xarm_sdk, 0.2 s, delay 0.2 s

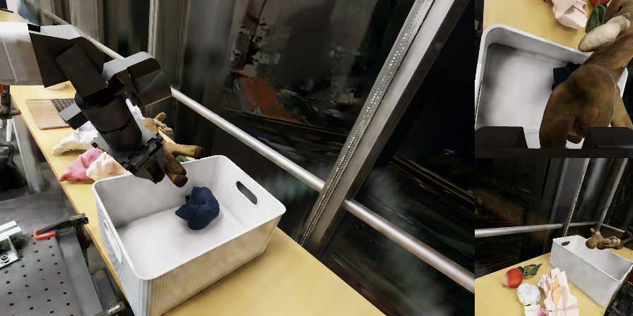R 458 -10 256, 44 27 -85, 83 22 50, 17. Camera 281 -387 560, 62 62 -49, 77 -60 22
arm.set_servo_cartesian([457.8, -9.8, 255.6, 149.4, -7.3, 109.2])
arm.set_gripper_position(196)

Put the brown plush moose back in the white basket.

arm.set_servo_cartesian([470.7, -66.3, 261.0, 148.4, -5.0, 100.1])
arm.set_gripper_position(0)
